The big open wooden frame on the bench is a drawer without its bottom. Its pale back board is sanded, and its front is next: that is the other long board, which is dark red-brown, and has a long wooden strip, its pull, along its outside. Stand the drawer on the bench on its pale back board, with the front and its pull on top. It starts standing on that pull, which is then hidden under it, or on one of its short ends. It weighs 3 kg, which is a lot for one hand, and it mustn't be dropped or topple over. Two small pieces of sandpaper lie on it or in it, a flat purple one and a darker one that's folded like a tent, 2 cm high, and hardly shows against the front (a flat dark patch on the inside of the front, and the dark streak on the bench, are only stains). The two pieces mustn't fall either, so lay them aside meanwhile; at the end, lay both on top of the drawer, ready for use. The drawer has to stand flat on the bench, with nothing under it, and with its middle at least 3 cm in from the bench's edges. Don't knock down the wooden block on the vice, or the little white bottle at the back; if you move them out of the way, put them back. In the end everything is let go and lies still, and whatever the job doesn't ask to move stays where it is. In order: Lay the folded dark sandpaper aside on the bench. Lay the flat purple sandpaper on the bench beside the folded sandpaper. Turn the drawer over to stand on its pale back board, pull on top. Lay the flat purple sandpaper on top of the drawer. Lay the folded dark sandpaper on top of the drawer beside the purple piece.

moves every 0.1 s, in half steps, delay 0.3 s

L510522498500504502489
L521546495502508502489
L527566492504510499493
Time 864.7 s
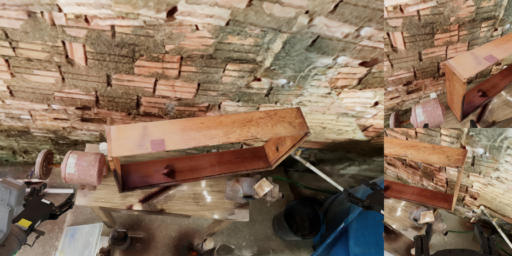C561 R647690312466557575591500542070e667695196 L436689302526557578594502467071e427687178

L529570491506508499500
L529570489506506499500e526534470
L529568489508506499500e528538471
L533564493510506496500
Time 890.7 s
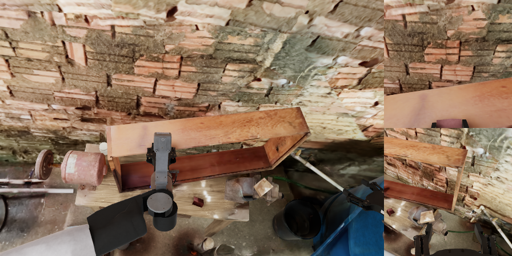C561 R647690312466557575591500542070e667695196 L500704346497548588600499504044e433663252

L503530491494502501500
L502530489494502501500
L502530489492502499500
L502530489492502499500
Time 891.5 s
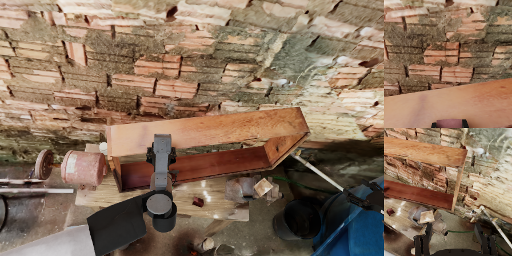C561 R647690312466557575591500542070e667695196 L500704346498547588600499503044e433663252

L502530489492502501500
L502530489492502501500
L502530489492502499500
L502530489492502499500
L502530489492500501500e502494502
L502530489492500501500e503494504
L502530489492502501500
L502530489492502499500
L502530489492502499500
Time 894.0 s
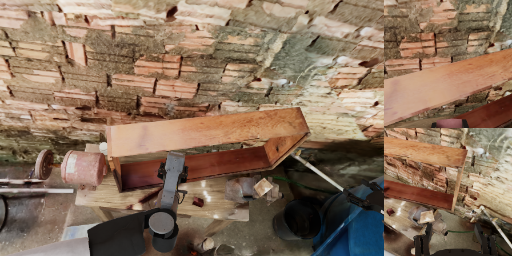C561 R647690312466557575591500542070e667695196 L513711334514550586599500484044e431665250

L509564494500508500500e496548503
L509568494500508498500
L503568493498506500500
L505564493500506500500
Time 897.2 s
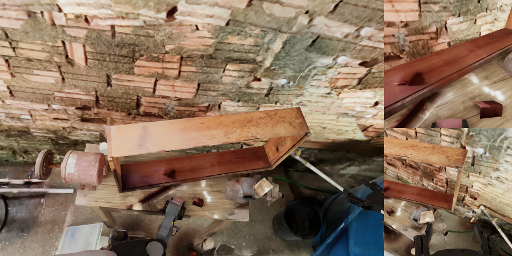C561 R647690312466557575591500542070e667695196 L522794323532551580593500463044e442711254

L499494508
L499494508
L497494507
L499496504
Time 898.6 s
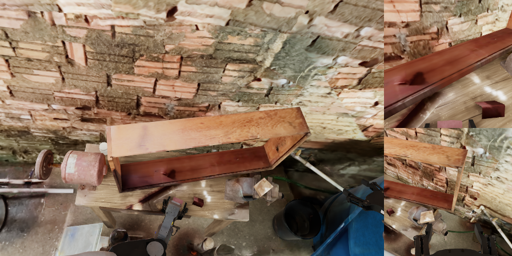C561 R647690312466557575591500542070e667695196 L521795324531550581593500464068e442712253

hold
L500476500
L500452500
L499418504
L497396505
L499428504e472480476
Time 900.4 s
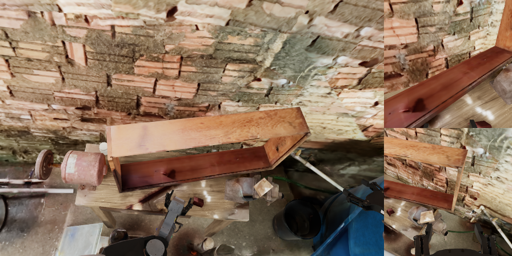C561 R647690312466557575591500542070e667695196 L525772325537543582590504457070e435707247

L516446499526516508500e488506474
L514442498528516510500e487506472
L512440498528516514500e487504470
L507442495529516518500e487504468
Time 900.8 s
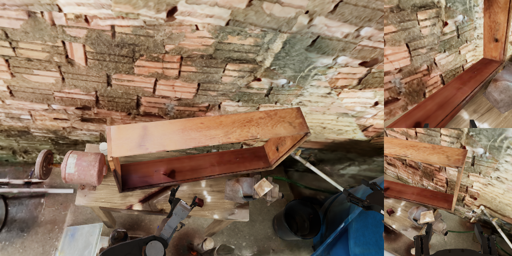C561 R647690312466557575591500542070e667695196 L529763325544532584585515449070e433708243

L503442493532514521500e486502466
L497446492534512525500e486500466
L496448490535512527500e486498466
L491454491533510529500e486496466
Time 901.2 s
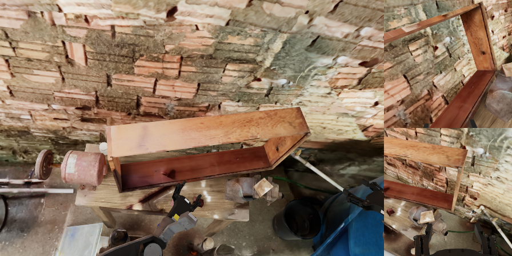C561 R647690312466557575591500542070e667695196 L532750324552519583575538445070e430709237

L487456492534508533500e486494466
L483460493534506535500e486492466
L481464493534504535500e488492465
L479468493532502537500e489490467
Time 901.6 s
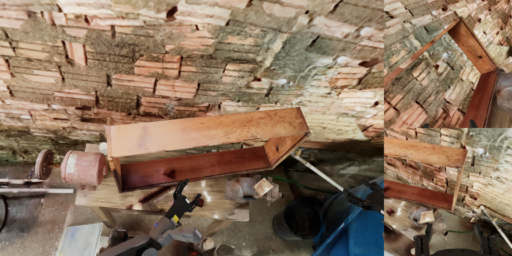C561 R647690312466557575591500542070e667695196 L531739323557508582558566453070e428708230

L477470496530502538500e489488469
L475470498530500538500e489486471
L471472498530496538500e490486475
L473474498530496536500e492486477
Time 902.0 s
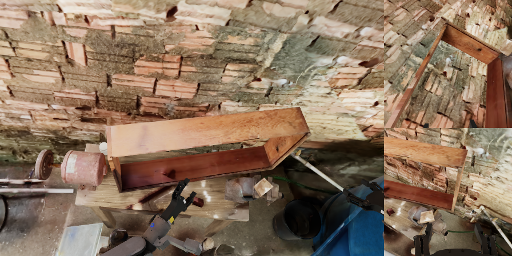C561 R647690312466557575591500542070e667695196 L528731321559504581534590471070e425707224

L476474500528498534500e493486479
L476476500525496532500e493486481
L478474499525494528500e493486483
L482478499520496525500e494488487
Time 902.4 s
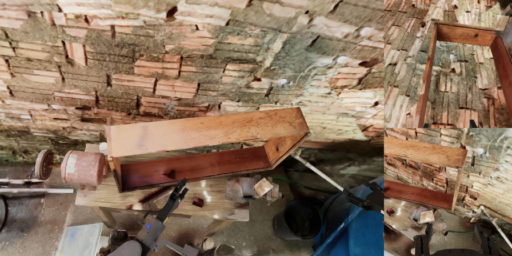C561 R647690312466557575591500542070e667695196 L523725321557501582507600494070e424704219

L484480501518496522500e496488488
L486480500515496520500e496490490
L490484500513498516500e497492492
L492486499510498511500e497494494
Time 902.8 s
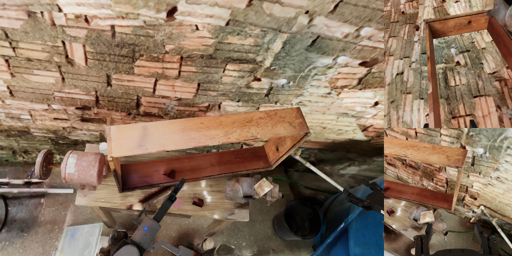C561 R647690312466557575591500542070e667695196 L518720321555498584486598511070e422701216

L494494501505498505500e500496498
Le500498500
hold
hold
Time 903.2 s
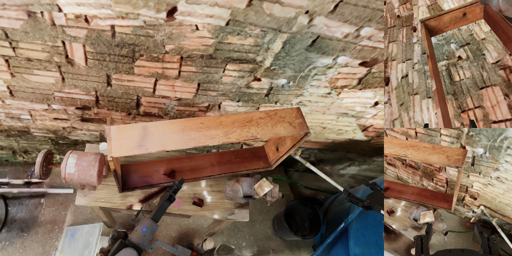C561 R647690312466557575591500542070e667695196 L516717321553497585476595519070e422700214

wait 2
L504500501e502506502
L511504506502496502500e509524507
L523504515502492502500e518550513
L532504523502490502500e531572517
L535498531504484499500e544590521
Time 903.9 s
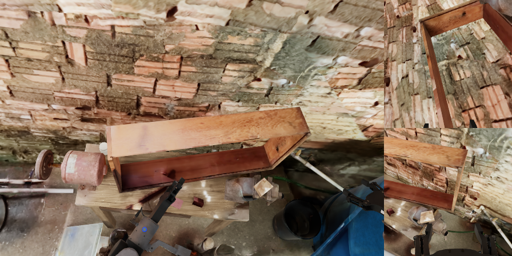C561 R647690312466557575591500542070e667695196 L517717321553496585474595520070e423701215

L532490535503476495500e560600523
L530482536501472492500e575604525
L522474535500468486500e589602522
L511468533499466480500e600596521
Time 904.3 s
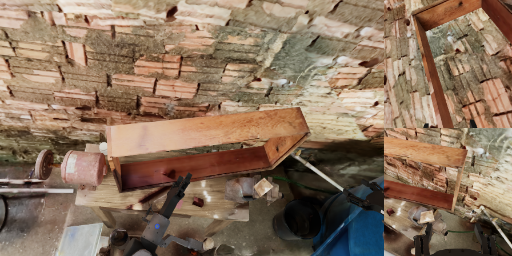C561 R647690312466557575591500542070e667695196 L522718326543495590469593520070e430715218

L504468528494464475500e610586519
L495470519491464471500e614572516
L494474511491468467500e609558513
L491482506489472469500e601542508
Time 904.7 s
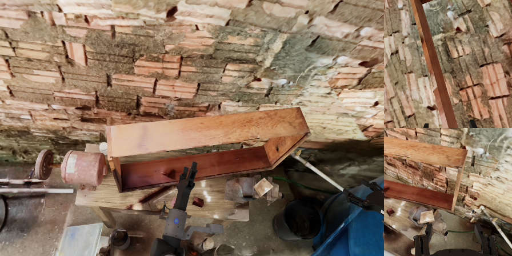C561 R647690312466557575591500542070e667695196 L525712334519493598473596512070e447735223

L492488499490476473500e588530506
L493494497490482477500e567520504
L500500498494492485500e541510502
L500500500497498492500e516504499
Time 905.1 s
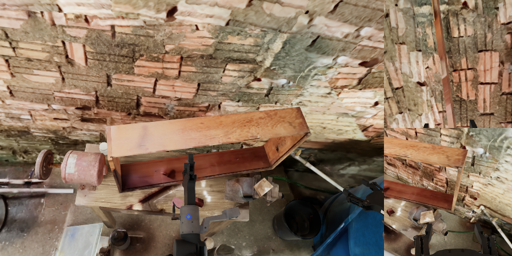C561 R647690312466557575591500542070e667695196 L522707335495498600492600502070e468746225

hold
hold
hold
hold
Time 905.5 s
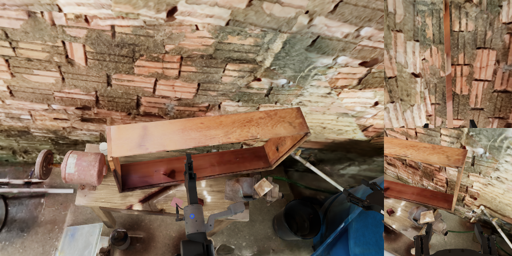C561 R647690312466557575591500542070e667695196 L522707335489502599500600498070e475748226

R500502502e500500500
R503504508502500500500e500502502
R507510517504500499500e498506502
R512514526508500501500e499510504
R514520534510500500500e499512504
R516526540510502500500e499514506
R517530544512502500500e497516509
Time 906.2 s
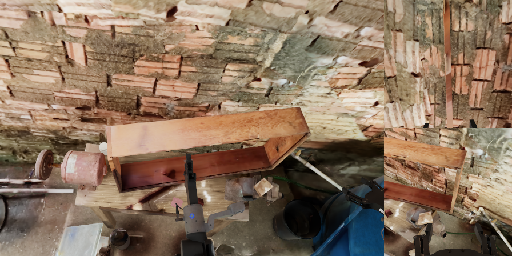C561 R648692315466556576591498542070e667696196 L522707335489503599501600498070e476748226

R516534550514502502500e497520509
R514538552516504501500e498520511
R513542555517504503500e496522513
R509546557517504503500e496522515
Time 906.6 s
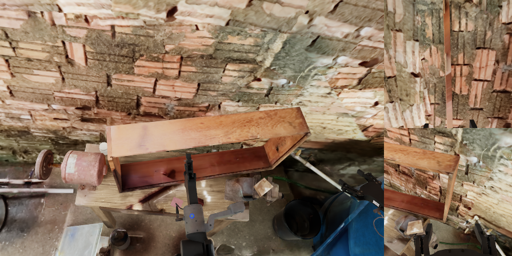C561 R651698325466547582591494541070e667699198 L522707335489503599501600497070e476748226

R505548558519504503500e497524517
R499550555521504505500e495524517
R494552554521506507500e495524519
R490552550519506507500e495524521
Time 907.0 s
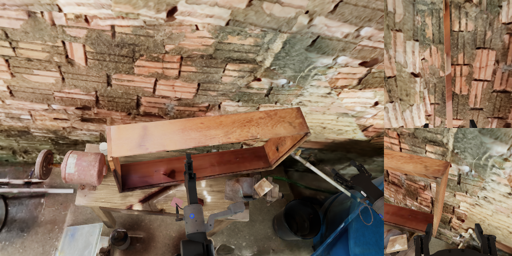C561 R653705336468536588592490538070e667703200 L522707335489503599501600497070e476748226

R485550545519506507500e496524523
R482550539521506507500e494522523
R477550532522506509500e494522523
R472548527520506509500e494520523
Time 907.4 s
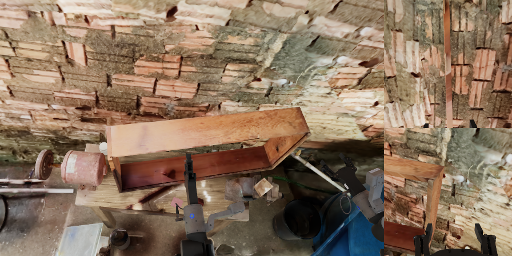C561 R652715347471520594594488532070e666707204 L522707335489503599501600497070e476748226

R469546519520506509500e494520525
R468542513520506511500e494518525
R469542507518504511500e494516525
R468536501516504510500e494514523
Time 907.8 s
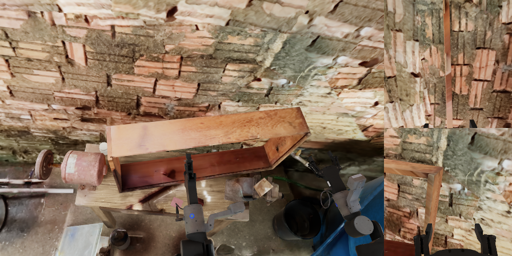C561 R647724353475503597596489525070e664712209 L522707335489503599501600497070e476748226

R469532495514504510500e494512523
R470528491514502512500e495512521
R474526488514502510500e495510521
R478524487512504510500e495510521
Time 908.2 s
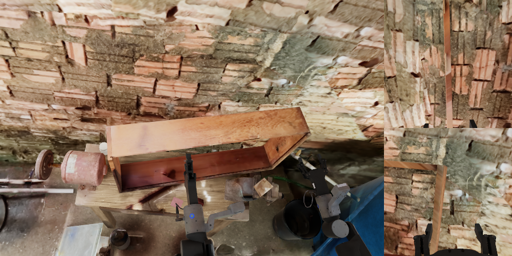C561 R641731354479488597598493520070e663715214 L522707335489503599501600497070e476748226

R479520485511502508500e495508519
R481518485509500507500e497506517
R486514488507500507500e496504515
R488510490505500505500e498504511
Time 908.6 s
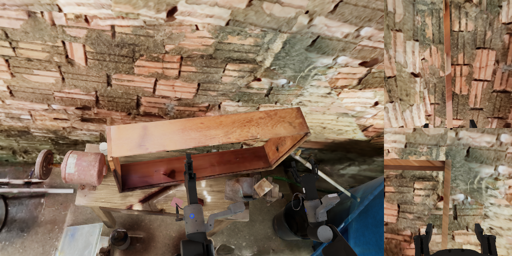C561 R637736351483476596598499517070e662716218 L522707335489503599501600497070e476748226

R493506493505502503500e497502509
R495504497e499502506
Re498502502
hold
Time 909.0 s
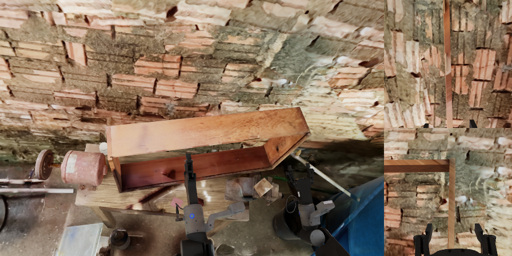C561 R634739348485471594599502517070e662717220 L522707335489503599501600497070e476748226

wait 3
R496488529 L499500520
R493478556 L496500539
R492476554503500504500 L492496538
R492476554 L492496542
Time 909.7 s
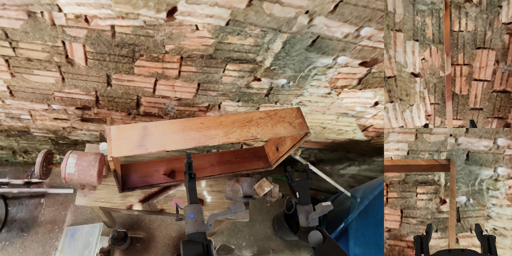C561 R633739349485470594599503516070e661718222 L522707336489503599501600497070e476748226

R491480556 L493498548
R492476554 L491498546
R495486531 L494496525
R496490525 L496496523
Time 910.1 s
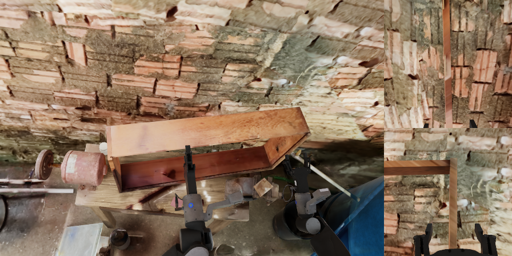C561 R632735360485470594599503517070e658722227 L521707344489503599501600497070e476747231

R494494527 L496498529
R494492527 L494498529
R495492521 L496498525
R497494517 L497498521
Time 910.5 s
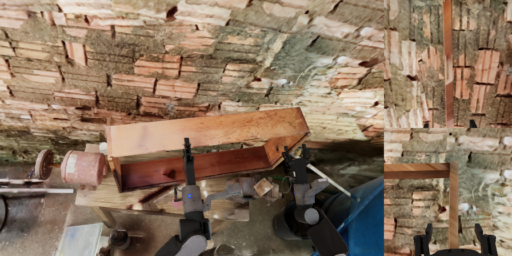C561 R631732367485469594599503516070e655724232 L520707350489503599501600497070e477746234

R496496515 L497498517
R496498511 L496498513
R495498509 L498498511
R496500511 L498498511
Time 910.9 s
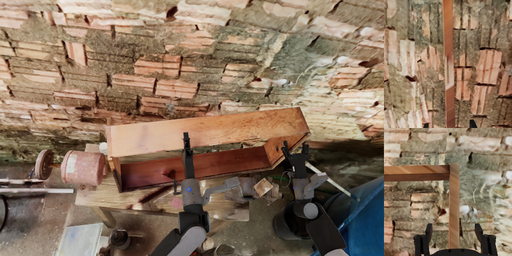C561 R630731371486469594599504516070e654725235 L520708354489503599501600497070e478745237

R496500511 L498498512e492494513
R497498509 L498496512e492492513
R497500505 L497496507
hold
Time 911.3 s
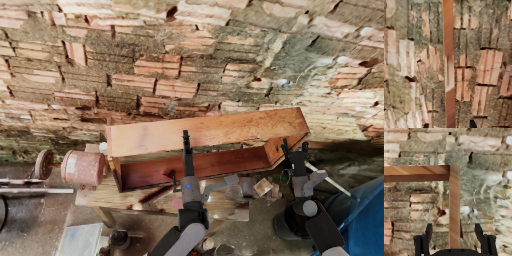C561 R630730373486469594599504516070e653725237 L519708357489503599501600497070e478745238

hold
hold
R498502500498498500460 L500500500502500502460
R498502500498498500460 L500500500502500502460
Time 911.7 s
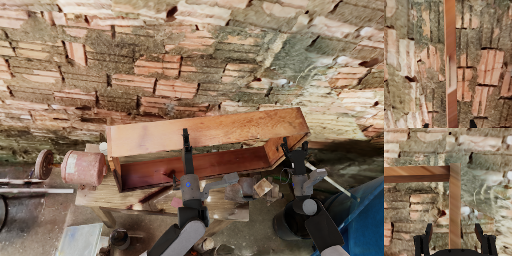C561 R630730374486469594599504516070e652725237 L519707358489503599501600497070e478744239

R502498500500500500460 L500502500500500500460
R500498500500500500460 L500502500500500500462
R500500500500500500473 L500502500500500500474
R500500500500500500487 L500494500502500502488
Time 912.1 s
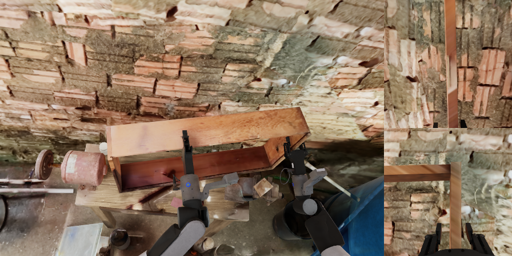C561 R630730374485470594598504517033e652725237 L519707358489502599501600498032e477744239

R500500500500500500486 L500494500502500502488
R500500500500500500486 L500496500502500500488
L500496500
L500496500
R500492500 L500488500
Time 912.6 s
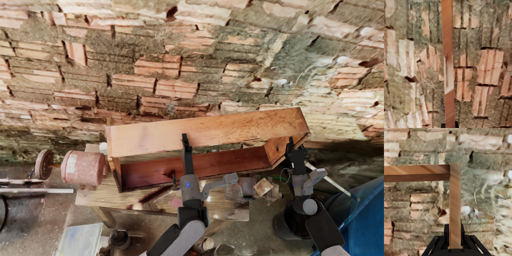C561 R630730374485470594599504517014e653725237 L519708358489503599501600498012e477744239

R500484500 L500480500
R500466498 L500464498
R500450498 L500446498
R500454500 L502448500506500501490
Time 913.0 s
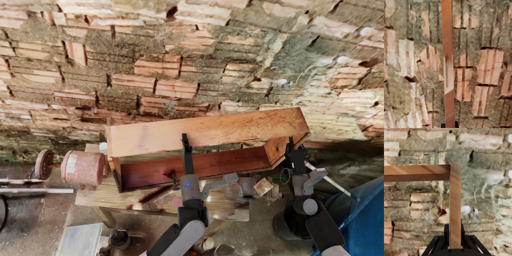C561 R630730374485471594599504517014e653725237 L519708358489503599500600497013e477744240

R500462500508500501490 L502454500510500500490
R498474500506500501490 L502458498510500500490
R498474500 L502458498510500500490
R498474500 L502458498510500500490
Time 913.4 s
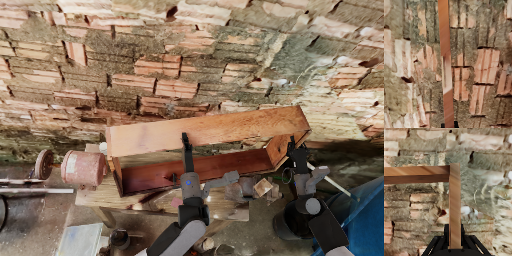C561 R630727374485473595599503516014e655723236 L519707358489507599500600493013e477743242

R498476500 L502458498510500500490
R498482500 L502468498508500499490
R498490500 L500480498506500499490
L500488498
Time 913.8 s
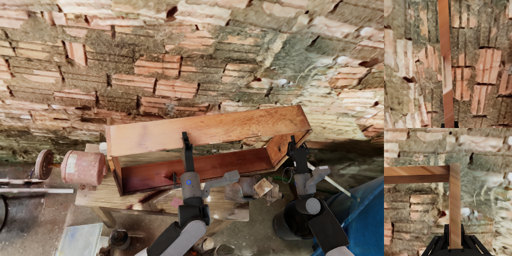C561 R630726374486471595599504516014e655723236 L519705358489506599500600494013e477743242

L500492500
L500496500
hold
hold
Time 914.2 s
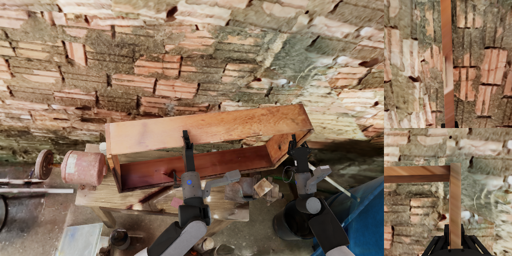C561 R630724374486470594599504516014e655723236 L519702358489503599500600497012e478743243

R498490500 L496494499
R496482499499500496490 L494492499501500496490
R494468499501500494490 L488490500501500494490
R492460499503498493490 L486490498501500494490
R488452500503498491490 L481486497501500492490
R486448500503500491490 L479488497500500490490
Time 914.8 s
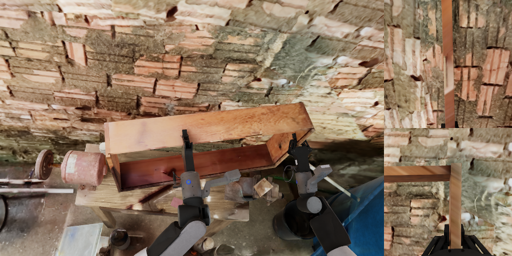C561 R629721374485470594599502516014e656721236 L518701358489502599502600498012e478743243

R488448498503500491490 L481490497500500490490
R488450498501500492490 L481490497501500492490
R486450498500500490490 L481490497501500492490
R486448498503498491490 L479490497503500491490
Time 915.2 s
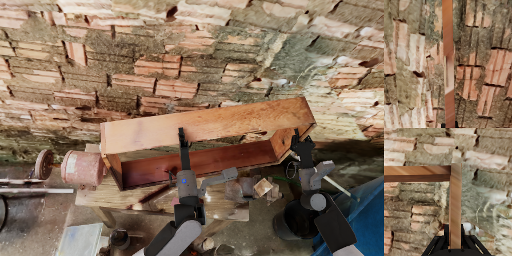C561 R627711374483469594599496517014e659717236 L515697357489502599508600499012e477743242

R486446498503498491490 L479490497502500489490
R484448499502500489490 L479492497500500490490
R484448499502500489490 L481492497500500490490
R486448498503500491490 L481492497500500490490
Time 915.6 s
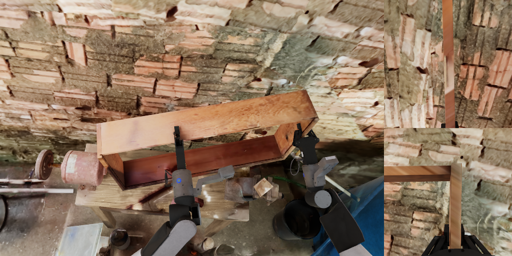C561 R624701374481470593598490517014e662713236 L512694357489501599514599501012e477743242

R486448498503500491490 L483494497500500490490
R486448498503500491490 L483494497500500490490
R486446498505500491490 L483496497500500490490
R484446499505500491490 L484496499500500490490
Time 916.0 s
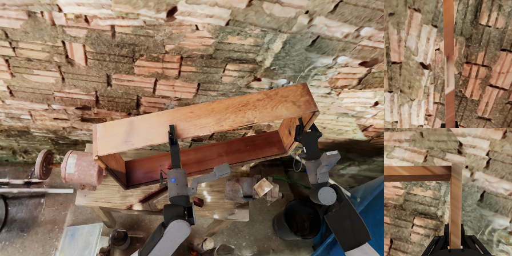C561 R621691373478471593597483517014e663709237 L508692356489500599521598502012e477743241

R484446499503500491490 L484494499500500490490e494498499
R483444497503500491490 L486492498500500490490e492498501
R483440497505500491490 L486490498501500492490
R483438497505500491490 L484488499501500492490
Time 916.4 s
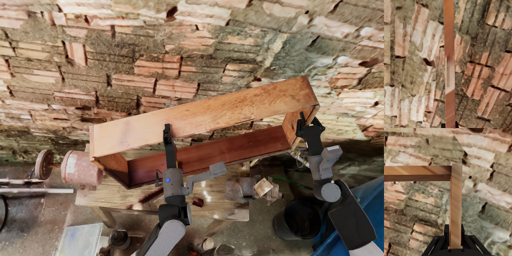C561 R617682373476471593596476517014e664707238 L504690356488500599528596503012e477744240

R481440497505500491490 L484490499501502492490
R481440497505500491490 L486492498500502490490
R483442497505500491490 L488494498500500490490
R483444497505500491490 L488496500500500490490
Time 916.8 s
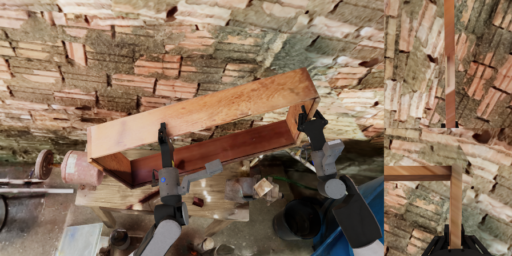C561 R613672373474472592594469517014e664704240 L501687355488500599534594505013e477743241

R481446497503500491490 L486498500500502490490
R477446498503500491490 L486498498500502490490
R479446497505500491490 L488498498501500492490
R479446497505500491490 L488498500500502490490
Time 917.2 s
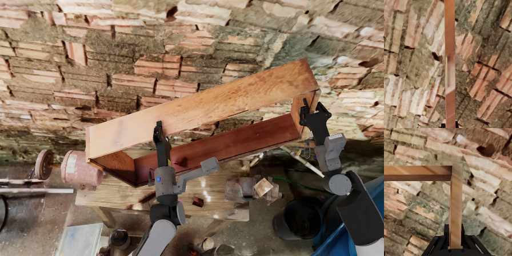C561 R609661372472472592591463516014e664702243 L498684355488499599540591506013e478744241

R477446496505500491490 L488502500500502490490e491500497
R477446496505500491490 L488504500500502490490e489500498
R477446498503500491490 L490504500499502492490
R475446496503500491490 L490504500498502490490
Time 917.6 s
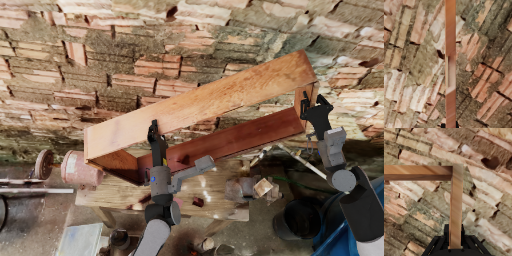C561 R604652372469473591588456516014e663701247 L495682355487498599547588508013e479744240

R475444496505500491490 L490504500500502490490
R475448496505500493490 L492508499500502490490
R486464498 L496510501497502494490
R490472500504500497490 L498512502497502494490e490498500
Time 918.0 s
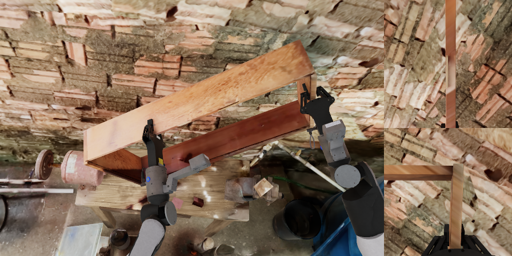C561 R598643371467474591584449516014e661699252 L492681354487497599553584510013e478744240

R490472500503500495490 L501512504497504494490e488498498
R491470497503502495490 L501510504
R494474499 L500510502498502498490
R498480498 L502510502
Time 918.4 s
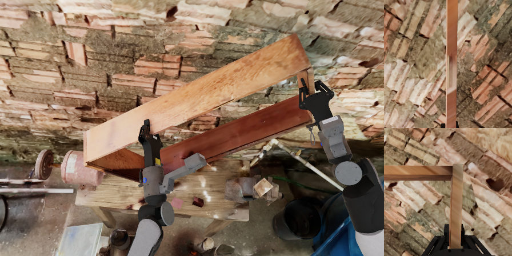C561 R594637370466474590582445516014e659697256 L490681354486496599558581511013e479745239

R498482498502500500490 L505512503498504498490
R498484500 L505514503495504497490
R498484500502500500490 L505514503
R498484500 L505512503
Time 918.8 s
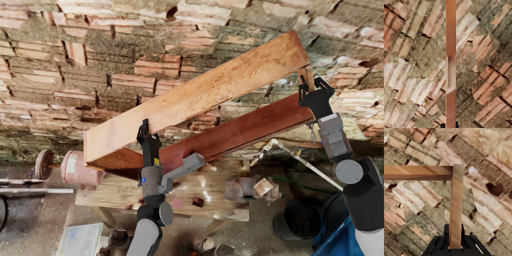C561 R592634370465475590581443515014e658696258 L489680354486496599559580512013e479745239

R498480498504500499490 L502508502499502496490
R496480499 L502508502
R500484498 L502504502e488498500
R502488500 Le486496502
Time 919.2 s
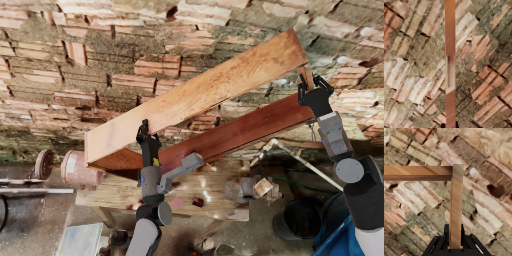C561 R591633370465476590580442515014e657695259 L489681354486497599560579511013e479745239

R504490499
R504490499
R504490499
R504490499
